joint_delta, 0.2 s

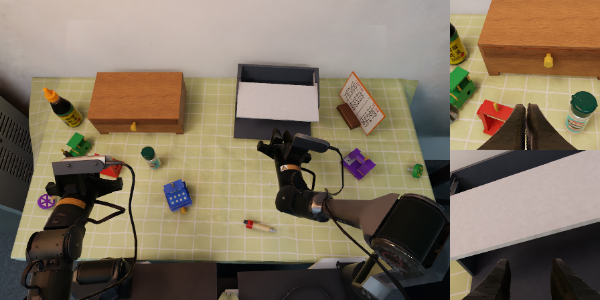R joints 47 98 -34 63 -53 -9, 356 -118 139, 93 2 -38, -11 -94 -32, 26. L joints 3 32 -28 0 33 0, 218 317 246, 82 11 -55, 10 -99 -5, 0. Camera -13 19 861, 40 2 -91, 2 -100 -1

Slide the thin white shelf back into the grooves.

R492545470503489424499
